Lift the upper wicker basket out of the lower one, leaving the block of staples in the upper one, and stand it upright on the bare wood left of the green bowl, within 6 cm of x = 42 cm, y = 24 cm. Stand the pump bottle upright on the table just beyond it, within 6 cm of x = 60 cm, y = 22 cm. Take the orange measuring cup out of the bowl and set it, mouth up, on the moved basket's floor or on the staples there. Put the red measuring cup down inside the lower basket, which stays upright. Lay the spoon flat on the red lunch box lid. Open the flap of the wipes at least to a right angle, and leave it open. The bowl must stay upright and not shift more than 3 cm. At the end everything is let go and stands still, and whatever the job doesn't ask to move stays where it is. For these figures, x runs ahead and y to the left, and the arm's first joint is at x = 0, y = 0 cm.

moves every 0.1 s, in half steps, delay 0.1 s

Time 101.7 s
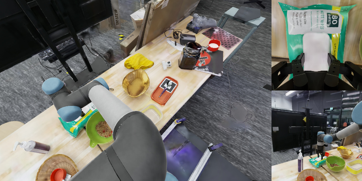C559 R409685319501600500577499436050

R500496502502500500475
R498496502502500500475
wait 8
R500498500495500495490
R500496500490500488490
R500494500479500478490
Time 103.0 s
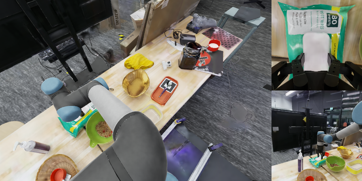C559 R409684320501600500577499436050

R500494502473500469490
R498494502466500460490
R498494502461500455490
R498492502460500451490
R497492504458500450490
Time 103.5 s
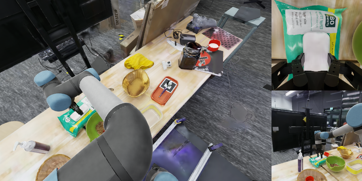C559 R408683320519597485574476438050

R497492504456500448490
R495492503456500448490
R498496502466500460490
R498500502476500472490
R500502500487500484516
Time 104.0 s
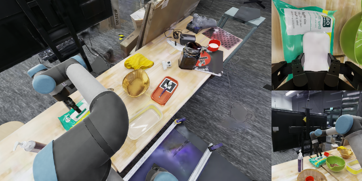C559 R408681321541585466565447446050

R502506500491500490516
R502506498495500495516
R502506498496500497516
R502506498498500498511
R502506498
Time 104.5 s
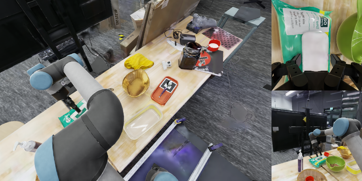C559 R408681321544582463563443448066

R502504498
R502504500
R500504500
R500502500
R500502500
hold
R500502500508500512500
R500504500519500521500
R500504500529500535500
R500502500537500545500
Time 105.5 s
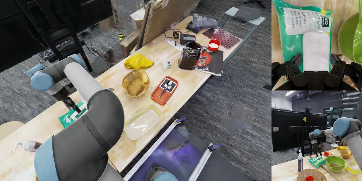C559 R407682321541585467565447446066

R500500500542500550500
R502498500544500554500
R504496499544500552500
R504494499542500552500
R504494499537500545500
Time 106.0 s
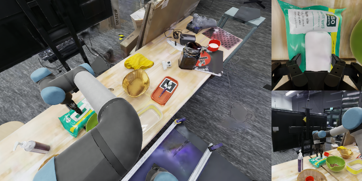C559 R407683321517598486575478438066

R504494499532500540500
R499492504524500528500
R492492509515500519500
R488484512509500510500
R483476515505500505500
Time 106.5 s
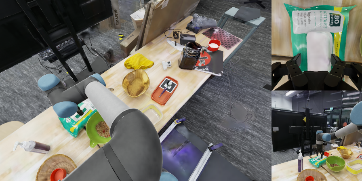C559 R407683321502600499577498436066

R481470519
R476466522
R471468526
R469472527
R472476524
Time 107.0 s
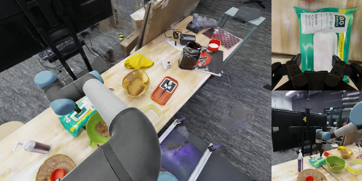C559 R403679324501600500577499436066

R469482525
R469486525
R470488523
R467494525
R467496527
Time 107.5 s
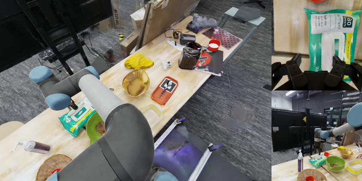C559 R399676328501600500577499436066

R469500525
R467504525
R467508527
R470510523
R476496520
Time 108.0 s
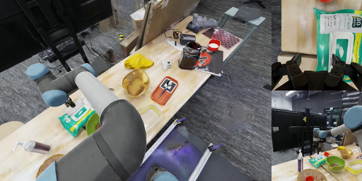C559 R394677332501600500577499436066

R481480515
R488446510502500502519
R493416507502500502519
R495384503502500502519
R498358502502500502519
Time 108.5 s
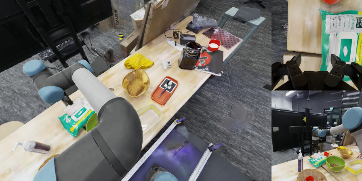C559 R392672334501600500577499436080

R500360500502500502506
R500370500
R500404498
R500434498
R500460498
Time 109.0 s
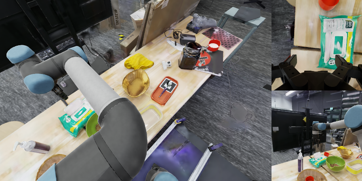C559 R392655334501600500577499436085

R500474498
R500482498
R500486500
R500492500
hold
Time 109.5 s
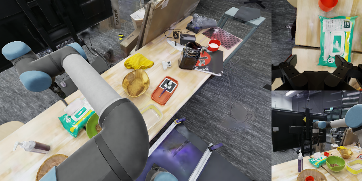C559 R392652334500600500577500436085

hold
hold
R502506500
R502506500
R502506500
hold
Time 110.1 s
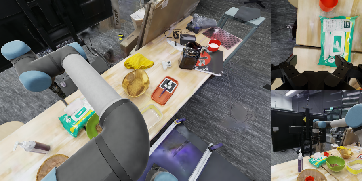C559 R392651334500600501577501436085

hold
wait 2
R521512520498510502500
R574542567495534505500
R646578620490564512500
R713608657487592518500
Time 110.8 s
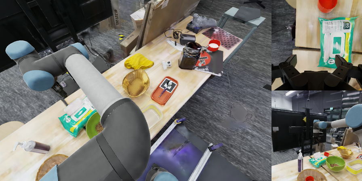C559 R397655339499600499572500430085

R685590632489578516500
R701592623489582518500
R667574593491568515500
R623552563494550511500
R579532537497532508500
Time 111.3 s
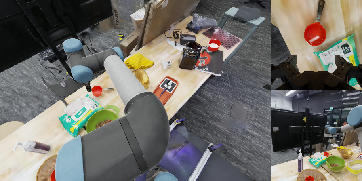C559 R425669358489599496538500407085

R543516519497518504500
R521506510500508502500
R510500504
R504498503
hold
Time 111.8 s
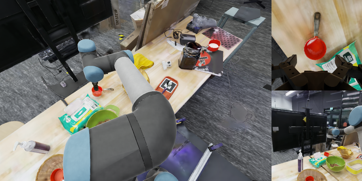C559 R431671360487599496531500405085

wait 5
R492526501500502500500
R482584499500506500500
R474640496500510500500
R473658491498512500500
R479630490498508500500
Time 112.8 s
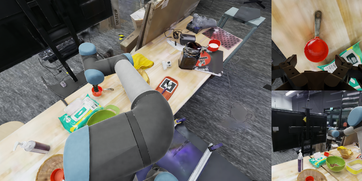C559 R429680361487599497528501404085

R487592492498506500500
R493554493
R497532495
R499520496
R499514496
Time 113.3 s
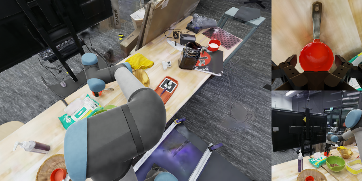C559 R427690360486599497525501403085

R499510496
R498506498
hold
hold
hold
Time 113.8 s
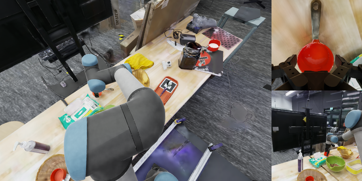C559 R427692360487599496525500403085

hold
hold
R500498500500500500460
R500498500500500500460
R500498502500500500460
hold
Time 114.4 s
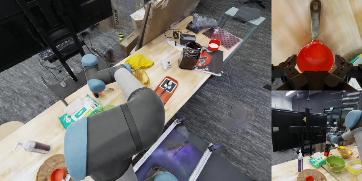C559 R427692359487599496525500403071

R500498502500500500460
R500498500500500500460
R502500500500500500460
R502500500500500500460
hold
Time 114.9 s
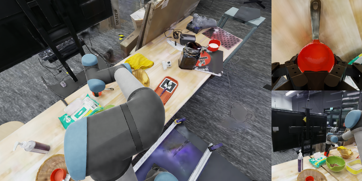C559 R427692360487599496525499403068

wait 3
R500474500
R502448500
R502412500
R504384501
R523380494504488499490
R542386489507476497490
R566396483511462494490
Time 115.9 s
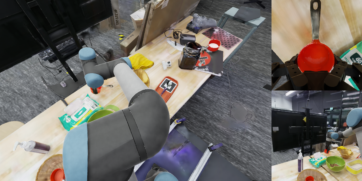C559 R429678359487599496528500404068

R585404478513452492490
R598410474513446492490
R605414469513444492490
R609414467513442492490
R611416466514440490490
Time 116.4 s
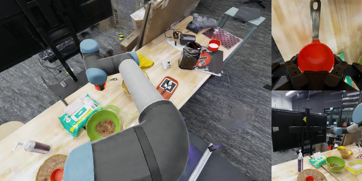C559 R442664356491600500552504415068

R611416466514440490490
R611416466514440490490
R601424468513446492490
R592432471512452492490
R566452479509466493490
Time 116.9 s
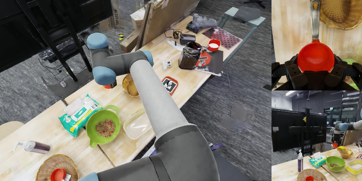C559 R458652351495600505575507434068

R543470485505478497490
R524484492502488498490
R513492496500494498490
R507496497
R504498499
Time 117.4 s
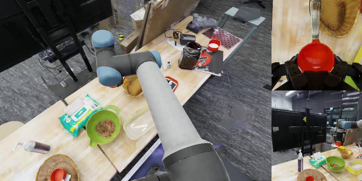C559 R463649349496600507581507442068

hold
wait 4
R505506505502496500490
R527524519502490498490
R559550538505478497490
R594578554505466493490
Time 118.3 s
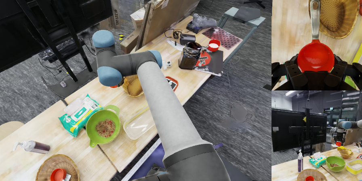C559 R465649350497600507583507444068

R625604565506456489490
R647620567504450487490
R652622560502450486490
R642612548502454486490
R614590533500464490490
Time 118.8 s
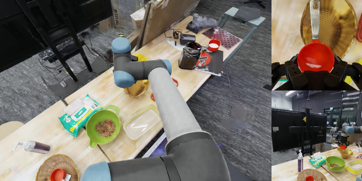C559 R484664360500599510594503465068

R578564519499476492490
R545542510499486496490
R524526504498492498490
R510516500
R504512499
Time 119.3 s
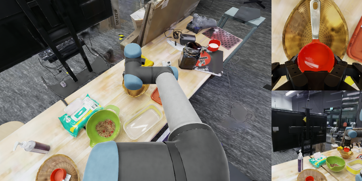C559 R494671363503599511597500475068

R502510498
R500508498
R500506498
hold
hold
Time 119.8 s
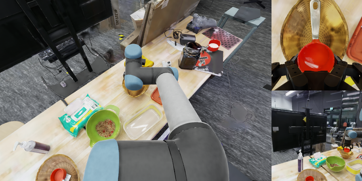C559 R494672362503599510597500476068

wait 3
R499522504
R499574504
R500624502
R500636500
R498610498
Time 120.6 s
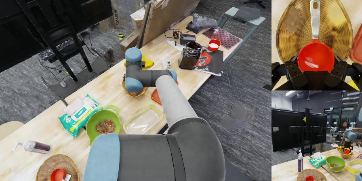C559 R494682363503599510597500475068

R498574498
R498542498
R500520498
R500510498
R500504500
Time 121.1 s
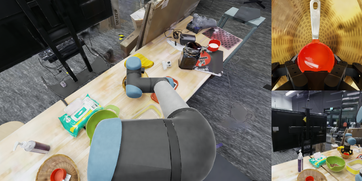C559 R494691362503599510597500475068

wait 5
R500500500
R500502500
hold
R498504500
R498506500
R498506500
R498506500
R498508500
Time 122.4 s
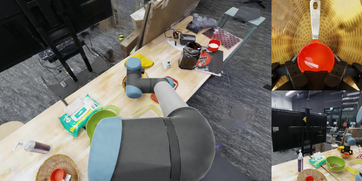C559 R494692363503599510597500475068

R498506500
R498508498
R498508498
R498506498
R500506498
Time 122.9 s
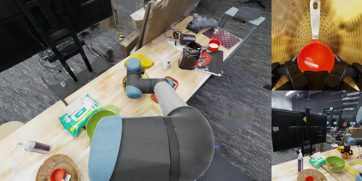C559 R494693363503599510597500475068

R500500500
hold
hold
hold
R500500500500500500514
R500500500500500500508
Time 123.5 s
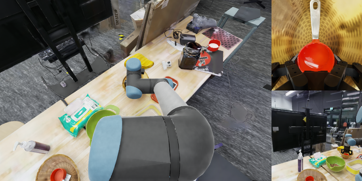C559 R494693363503599510597500475068

R500500500500500500508
R500500500500500500508
R500500500500500500505
hold
hold
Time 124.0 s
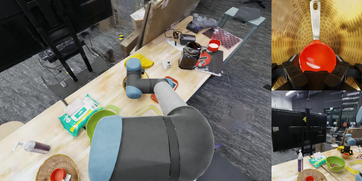C559 R494693363503599510597500475076

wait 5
R500464500
R500430500
R500384500
R500348500
R500326500502500500506
R500358498502500500506
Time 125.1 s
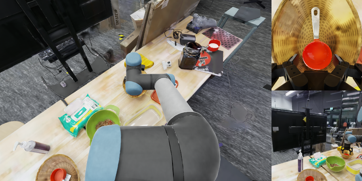C559 R494679363503600510597500475076

R500352498502500500506
R500360498500500500509
R500358498
R500390498
R500422498
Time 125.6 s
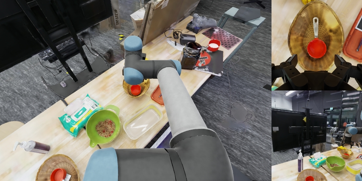C559 R494659363502600509597500475085

R500454498
R500474498
R500486500
R500496500
hold
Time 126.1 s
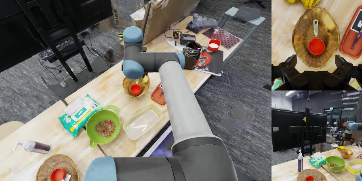C559 R494652363502600510597500475085

R500506500
R500508500
R500508500
R500508500
R500506500
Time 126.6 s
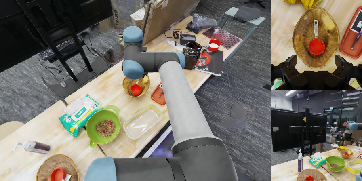C559 R494652363502599510597500475085

R500504500
hold
hold
hold
hold
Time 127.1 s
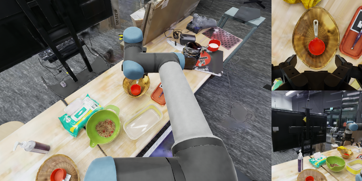C559 R494653363502599510597500475085

hold
hold
hold
hold
hold
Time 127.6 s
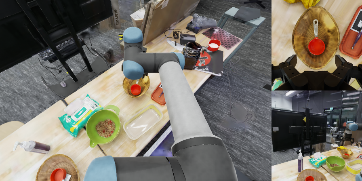C559 R494653363502600509597500475085

hold
hold
hold
hold
hold
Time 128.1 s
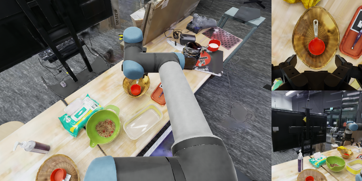C559 R494653363502600510597500475085

done
